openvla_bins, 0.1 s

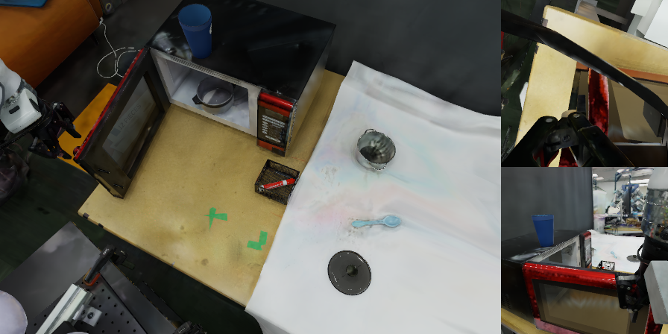R -466 -55 836, 18 47 86, 14 -88 45, 60. Camera 955, 0 -45 -89

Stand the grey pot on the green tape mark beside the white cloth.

138 121 112 128 123 120 166
